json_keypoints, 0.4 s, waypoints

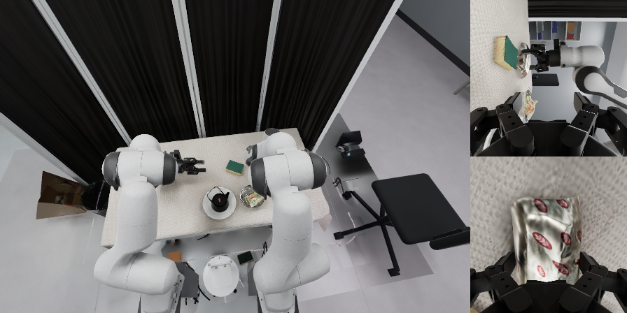R 538 -273 25, -8 -7 -99, -78 -62 11, 85. L 514 89 127, 0 -100 0, 1 0 100, 72. Camera -81 -47 1133, 55 -3 -84, -2 -100 2
{"right": {"points": [547.2, -264.7, 144.1, 578.5, -240.8, 19.2, 496.6, -305.2, 30.3]}, "left": {"points": [513.9, 209.0, 126.8, 514.5, 89.0, 172.7, 513.7, 89.1, 80.8]}}

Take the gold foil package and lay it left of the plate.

{"right": {"points": [547.1, -264.4, 142.4, 578.1, -240.8, 17.5, 496.6, -304.9, 28.7]}, "left": {"points": [512.9, 209.3, 127.3, 513.3, 89.2, 172.9, 513.0, 89.4, 81.2]}}
